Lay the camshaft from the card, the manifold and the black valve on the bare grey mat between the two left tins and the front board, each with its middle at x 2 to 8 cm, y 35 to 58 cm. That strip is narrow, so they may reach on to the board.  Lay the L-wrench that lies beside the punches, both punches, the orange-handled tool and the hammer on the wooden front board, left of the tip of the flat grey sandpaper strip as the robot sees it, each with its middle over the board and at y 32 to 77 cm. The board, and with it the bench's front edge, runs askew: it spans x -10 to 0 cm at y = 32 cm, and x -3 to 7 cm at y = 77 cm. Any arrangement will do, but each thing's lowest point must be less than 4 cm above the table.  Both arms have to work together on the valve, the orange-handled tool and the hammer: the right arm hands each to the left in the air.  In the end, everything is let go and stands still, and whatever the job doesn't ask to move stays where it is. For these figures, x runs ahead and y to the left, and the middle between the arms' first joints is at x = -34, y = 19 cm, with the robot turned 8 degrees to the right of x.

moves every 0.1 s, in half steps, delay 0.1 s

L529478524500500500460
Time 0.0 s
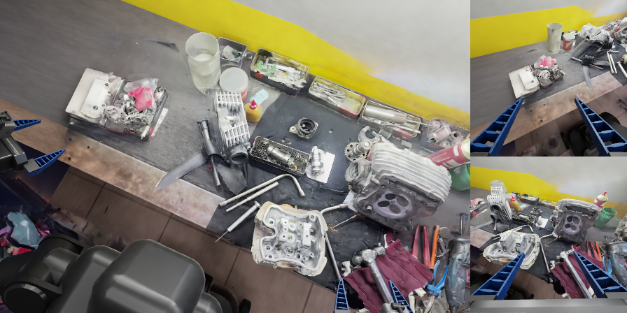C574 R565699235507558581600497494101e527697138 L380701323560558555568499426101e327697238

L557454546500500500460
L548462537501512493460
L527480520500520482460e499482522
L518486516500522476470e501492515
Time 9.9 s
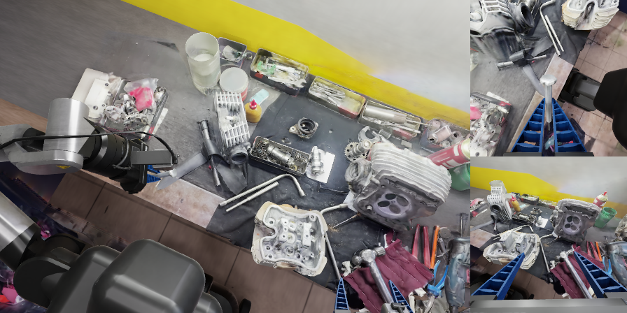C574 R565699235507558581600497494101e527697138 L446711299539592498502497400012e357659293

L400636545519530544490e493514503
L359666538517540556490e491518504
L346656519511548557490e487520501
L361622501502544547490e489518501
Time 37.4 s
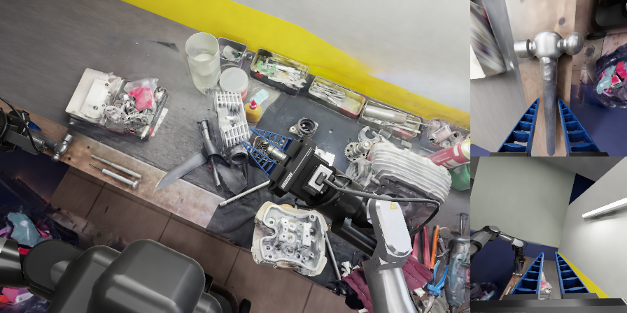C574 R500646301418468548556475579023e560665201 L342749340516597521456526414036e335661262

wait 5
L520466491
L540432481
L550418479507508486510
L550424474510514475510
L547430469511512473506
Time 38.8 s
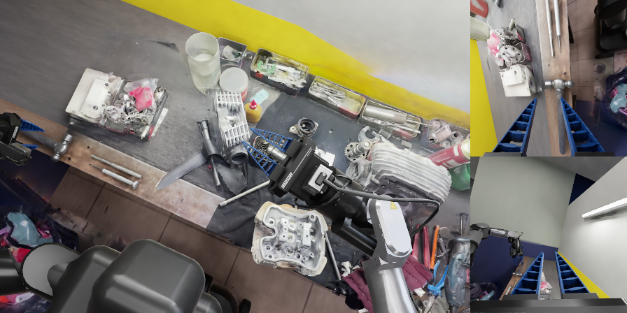C574 R500646301418468548556475579023e560665201 L362721327547585524455546424046e333661246

L506488495
hold
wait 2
R498504501e500500500
R493520503497498493500e500498504
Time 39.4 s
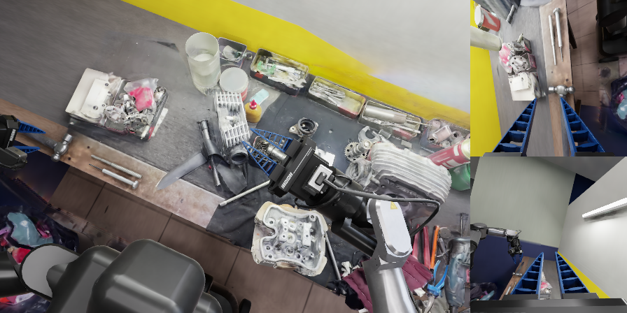C574 R500646301418468548556475579023e559665202 L363720326549584524455548424046e332661244

R486542507493496486500e497496512
R481560511492494479500e497494521
R477580513489490472500e496494529
R479600512486490465500e494490534
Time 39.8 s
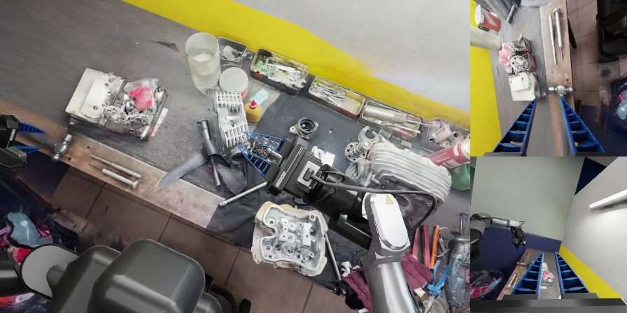C574 R496660303412485546548472583023e559664205 L363719326549584524455548424046e332661244

R485616511483490459500e490488536
R493632510481488454500e488484541
R510642507478488448500e483482543
R529648502476492443500e480480542
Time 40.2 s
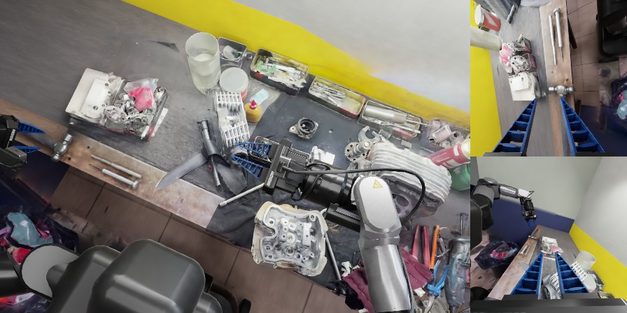C574 R495688305410522537531472591023e556662213 L363719326549584524455548424046e332661244

R552646498474494439500e478478539
R574640492472494436500e475476541
R598626487471498434500e472474540
R619606484473502433500e470472534
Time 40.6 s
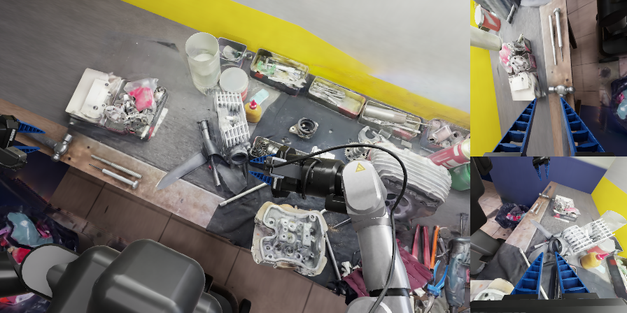C574 R511719303430567525516481597023e552657221 L363719326549584524455548424046e332661244

R633582482475504432500e471472531
R641554480477506436500e469474528
R639528481481508440500e470476525
R633508482483508444500e472478520
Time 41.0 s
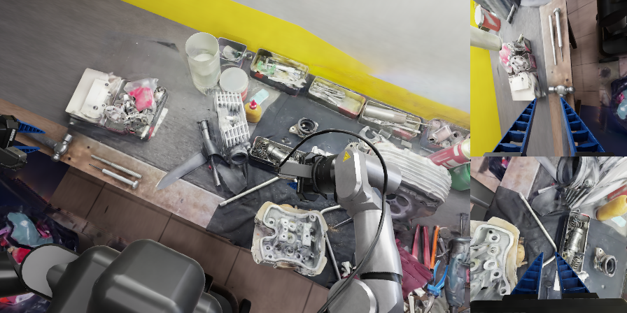C574 R540733298471595512514492599023e546652227 L363719326549584524455548424046e332661244

R618492482486508451500e475482518
R595482486490508460500e479484512
R570480489494506472500e484488508
R540486497497504484500e491492504
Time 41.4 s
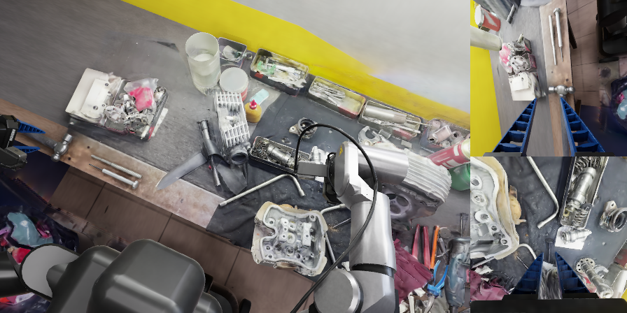C574 R561731295500600504518496598023e542649230 L363719326549584524455548424046e332661244

R517494499499502494500e496498502
hold
hold
hold
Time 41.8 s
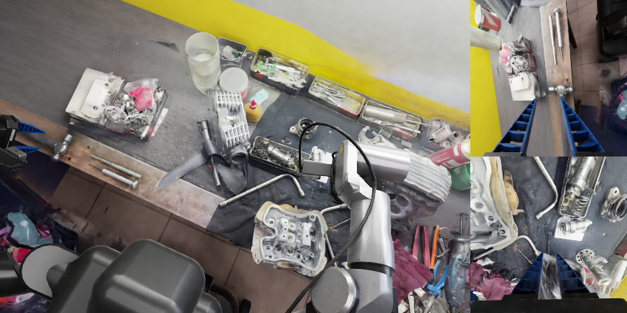C574 R563730294503600504519496598023e541649232 L363719326549584524455548424046e332661244

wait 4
R497524504e498506510
R494582507496502502500e495520531
R494626501493504503500e493534547
R498612490492504502500e496534539
R502554490e498516519
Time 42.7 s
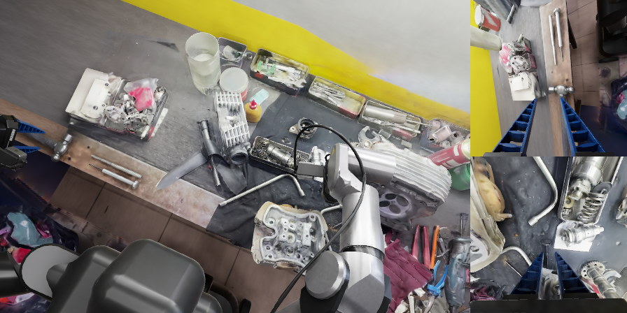C574 R562748295502600502521498598023e540652236 L363719326549584524455548424046e332661244

R501514497
hold
hold
hold
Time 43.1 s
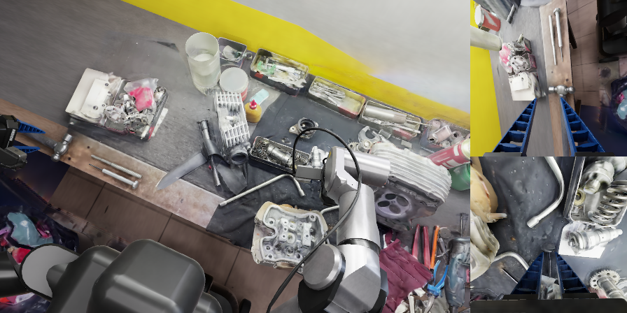C574 R562750295501600501521499598023e540654238 L363719326549584524455548424046e332661244

R500500500500500500477
R500500500500500500477
R500500500500500500491
hold
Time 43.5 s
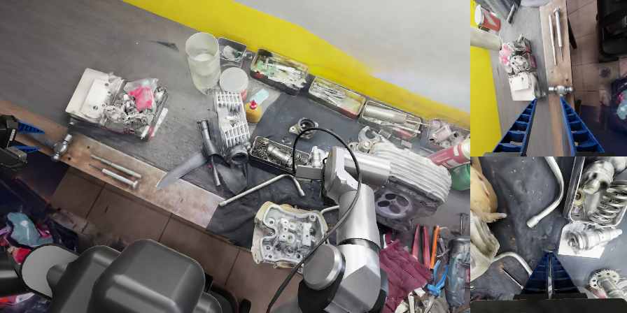C574 R562750295502600501521499598004e540653237 L363719326549584524455548424046e332661244

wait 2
R488498497500504500497
R478496495500510500497
R478496495500508500497
R486496498
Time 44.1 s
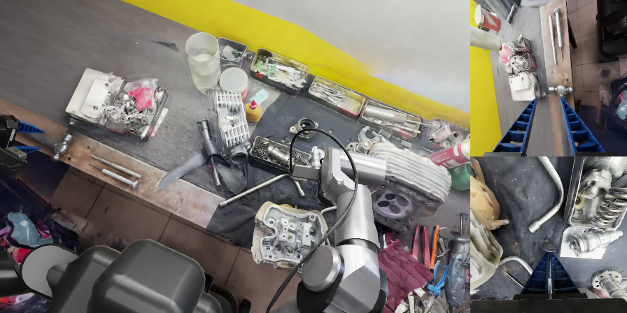C574 R559750294502600501526499597004e538651237 L363719326549584524455548424046e332661244

R464478499
R441458501
R423446501509492514497e506472460
R417446497515486526497e530482437
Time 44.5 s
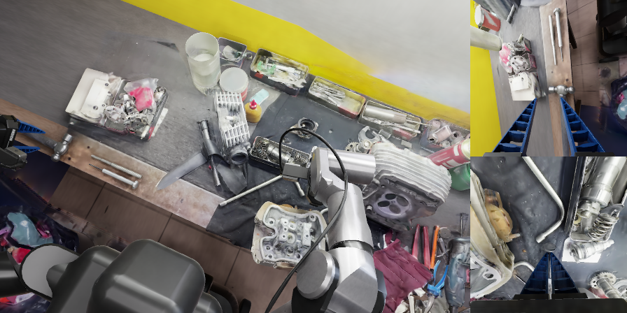C574 R548743294498600503524498597004e538647233 L363719326549584524455548424046e332661244

R420446495518486534497
R421448497520486533497
R427450495519486531497
R427452495519486531497
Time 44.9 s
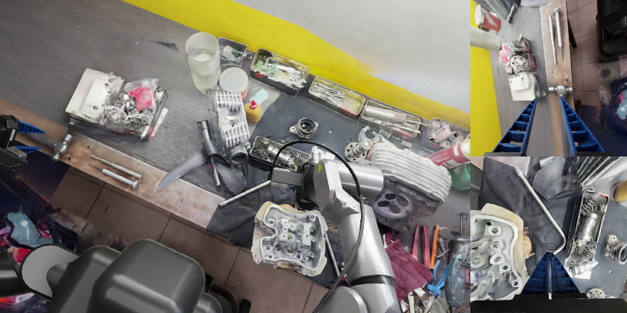C574 R533733293474596514515490598004e544646221 L363719326549584524455548424046e332661244

R429452496518486534497
R429454496518486534497
R433458494517486532497
R433458494516486530497
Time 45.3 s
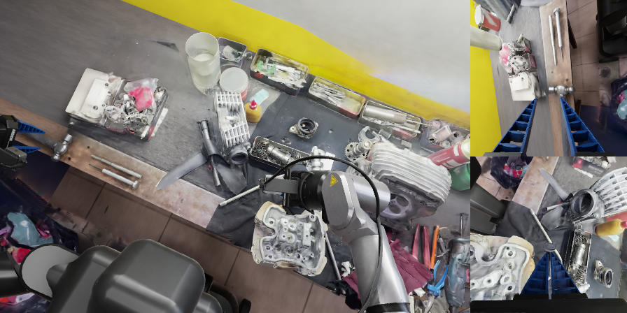C574 R518724292451584522508480598004e549649213 L363719326549584524455548424046e332661244

R435456493517488532497
R433456494518486534497
R435460493517486532497
R437460492517486532497
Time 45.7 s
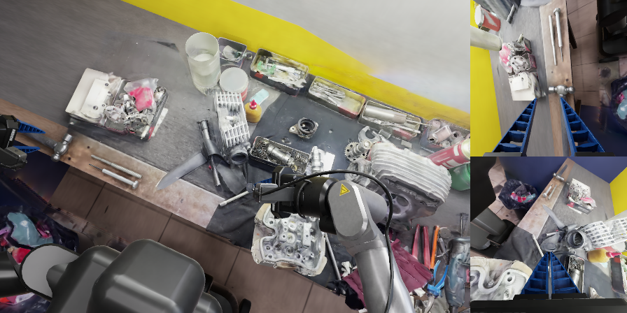C574 R504715291431567525504469595004e553653209 L363719326549584524455548424046e332661244

R438460491517486532497
R438460491517488532497
R438462491514488531497
R438462491514486531497
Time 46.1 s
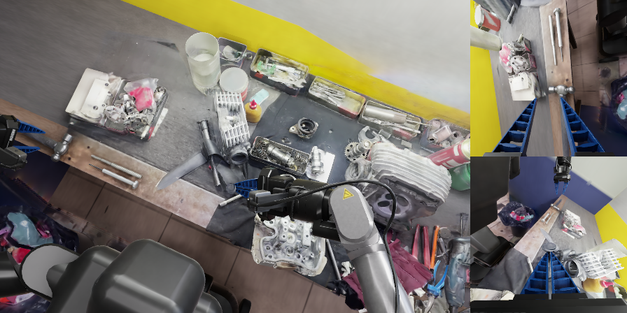C574 R491706290415546525504457590004e555658208 L363719326549584524455548424046e332661244

R438462491517486532497
R438464491515486533497
R438464491514486531497
R436464490514486531497
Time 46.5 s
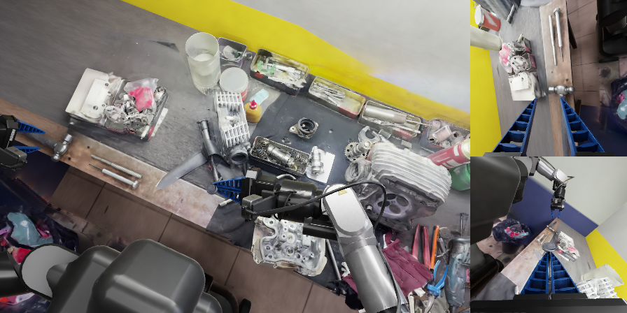C574 R478697289405522521506447584004e557662212 L363719326549584524455548424046e332661244

R437462488515484533497
R437464488515484533497
R438464489514484531497
R439462489514484531497
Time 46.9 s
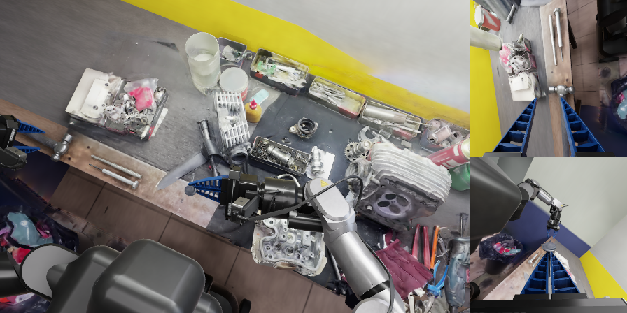C574 R465689287401497511511438578004e556667221 L363719326549584524455548424046e332661244

R440462490515486533497
R440462490515486533497
R465478492508490518497
R489494496503496505497
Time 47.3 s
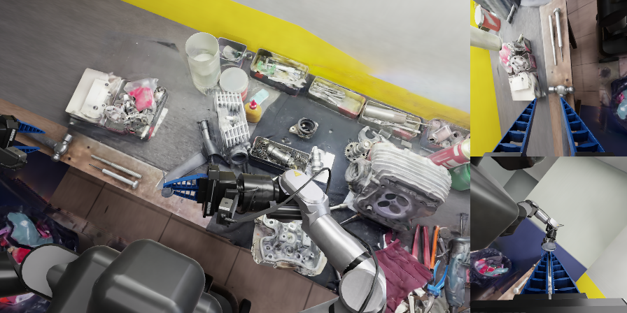C574 R454682285403477501517433573004e554673230 L363719326549584524455548424046e332661244

hold
hold
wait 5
L527492505503502496500e501498502
L596468517508510485500e504492514
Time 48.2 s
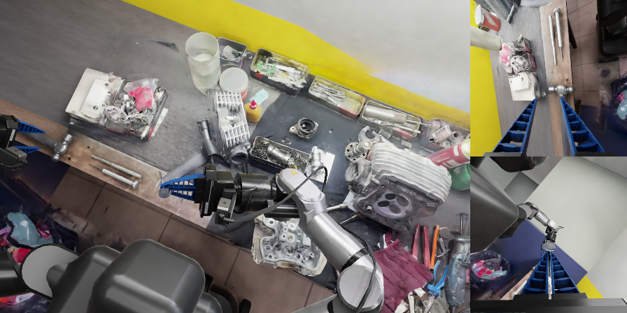C574 R454682285403477501517433572004e554674231 L365719327550583525456549425046e333661245

L681438514511520473500e507484530
L748418488506528462500e511480543
L777412441497532455500e515480550
L769416391485532454500e516482552
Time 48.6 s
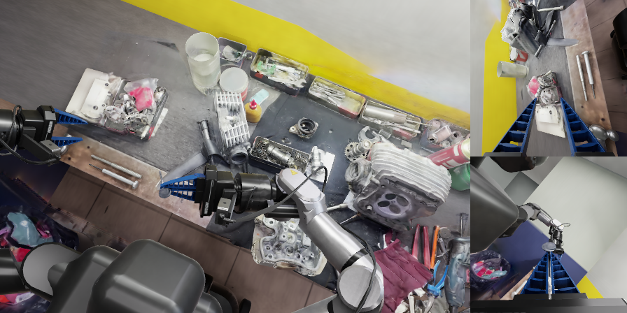C574 R454682285403477501517433572004e554674231 L412702324574565518460564434046e335658251

L733430356474530459500e517486550
L680448347470526470500e514490544
L621466368473518480500e512496534
L566482414481512489500e508498521
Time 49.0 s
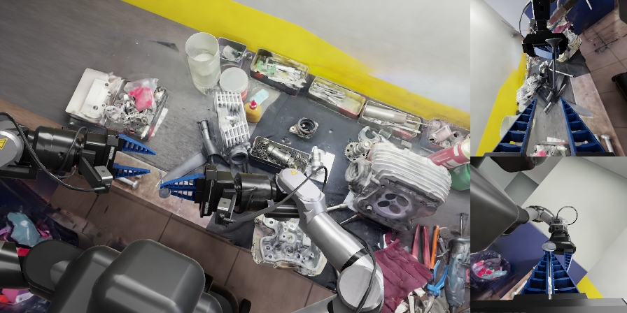C574 R454682285403477501517433572004e554674231 L451690296589545493464560428046e337656259

L524496467494506496500e504498509
L506502495
L502502499
hold
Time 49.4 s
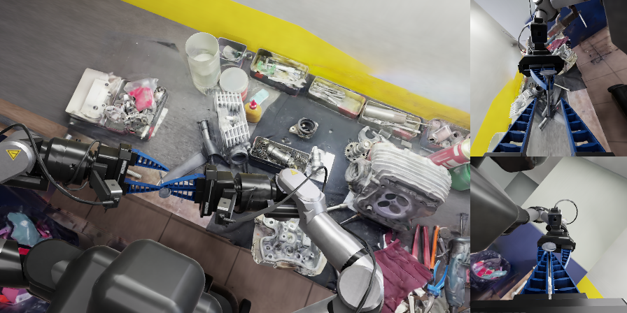C574 R454682285403477501517433572004e554674231 L454689292590543490463558427046e338656261

hold
L499500498500500500460
L499500498500500500460
L500500500500500500468
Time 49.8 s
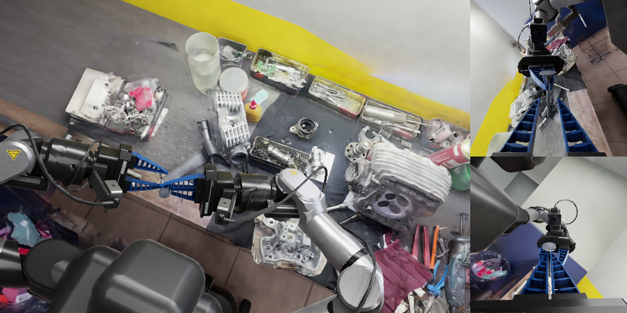C574 R454682285403477501517433572004e554674231 L454689291590543489463558428013e338656261

L500500500500500500488
hold
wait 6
R500500500500500500540
R500500500500500500540
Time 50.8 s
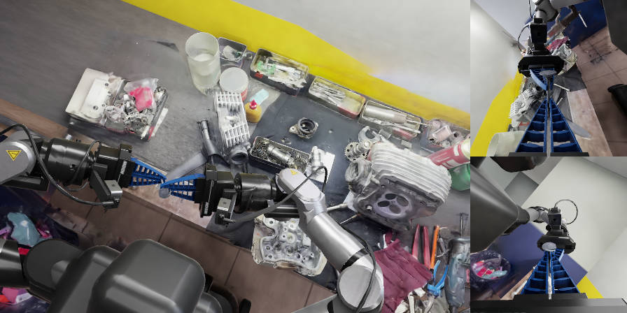C574 R454682285403477501517433572013e554674231 L455689292590543490463558428004e338656261

R500500500500500500532
R500500500500500500512
hold
hold
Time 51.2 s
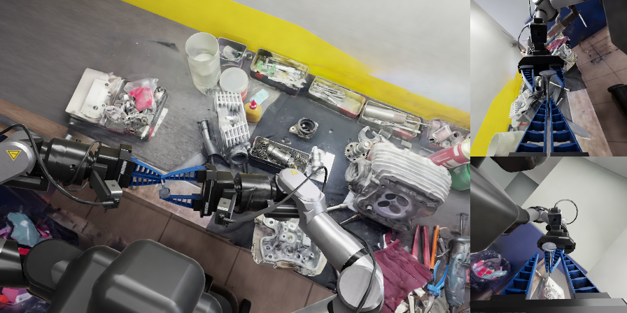C574 R454682285403477501517433572044e554674231 L455689292590543490463558428004e338656261

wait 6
L497504504e501500502
L492514515498496505497e500502504
L481530531496492511497e500504509
L470544545496490515497e500508513
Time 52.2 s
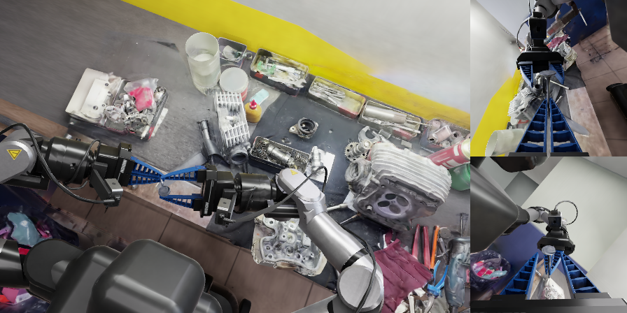C574 R454682285403477501517433572044e554674231 L452693295588547491463556426004e338656262

L458560557494488520497e500510518
L446572569494484525497e501510522
L435584577494480529497e501512522
L421594581491478533497e502512523
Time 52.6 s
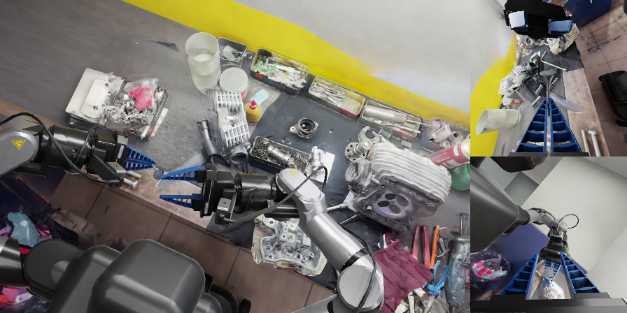C574 R454682285403477501517433572044e554674231 L441708308578562499462546420004e338658266

L410600582492474535497e503514525
L397606581492472539497e502514523
L387602575493472541497e503514525
L380596569493470541497e504514522
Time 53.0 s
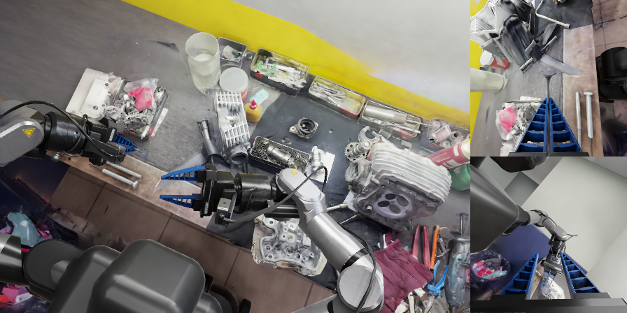C574 R454682285403477501517433572044e554674231 L420729325557582508468531411004e338661271

L380588559494470538497e503514521
L385576552496472535497e504512518
L395562540497476532497e503512516
L411548531498480528497e502510514
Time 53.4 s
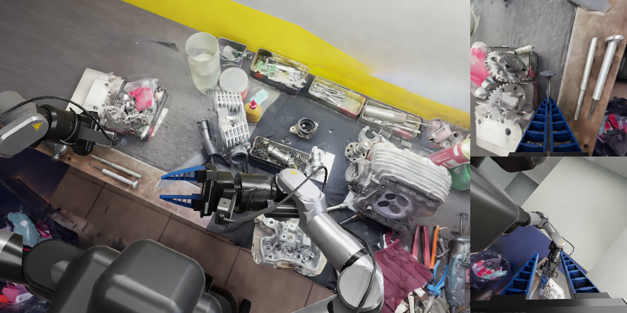C574 R454682285403477501517433572044e554674231 L395746336530594515480521404004e339663274

L433534522499486521497e503506512
L462518513501492511497e503504505
L485508505e501502502
L496502502
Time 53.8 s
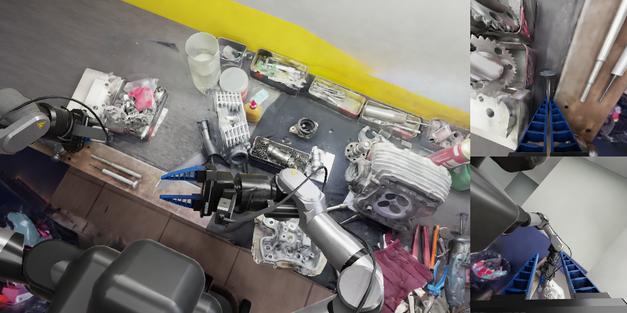C574 R454682285403477501517433572044e554674231 L386750339520597516485519403004e339664276

hold
hold
hold
R500500500500500500476 L501500502500500500515
R500500500500500500476 L501500502500500500515
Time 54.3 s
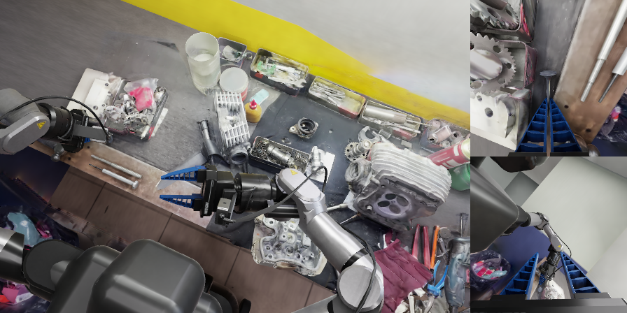C574 R454682285403477501517433572035e554674231 L386750339520597516485519403007e339664276

R500500500500500500487 L500500500500500500511
hold
hold
hold
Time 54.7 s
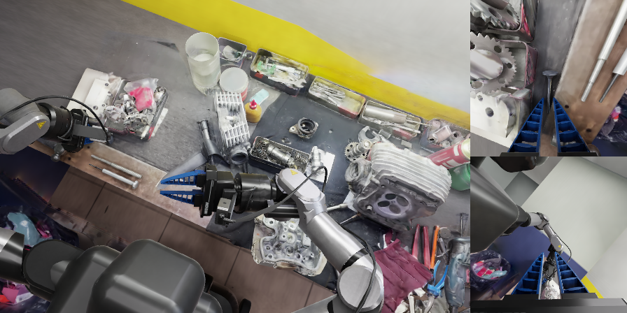C574 R454682285403477501517433572022e554674231 L386750339520597516485519403018e339664275

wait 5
L513462485
L525424468
L546402470498494492528
L556404469493488486528
L566408476492486484516
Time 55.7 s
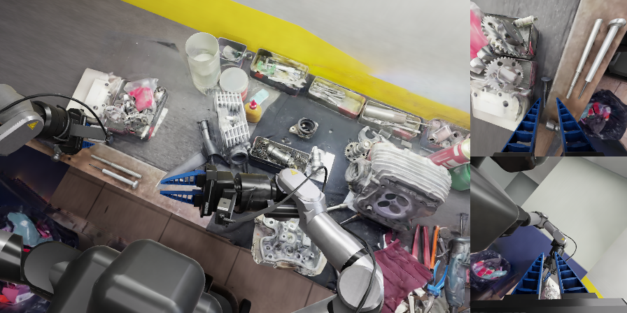C574 R454682285403477501517433572022e554674231 L394734332524596513491515402043e339663273

L571410482492486484500
L547448491498494490500
L516482501
hold
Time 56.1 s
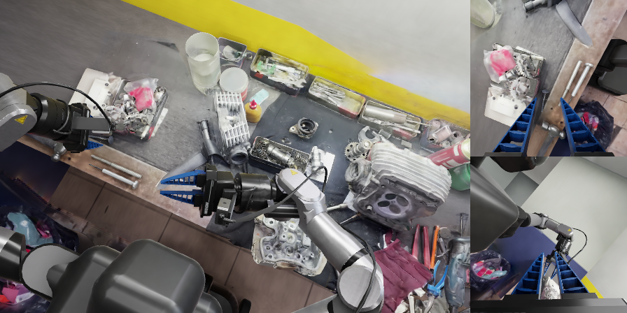C574 R454682285403477501517433572022e554674231 L403723329530595512498513401045e340662275

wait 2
R501502502e500498500
R504506503498500496500e499494498
R505514506498502490500e500488496
R510522511496504486500e499482494
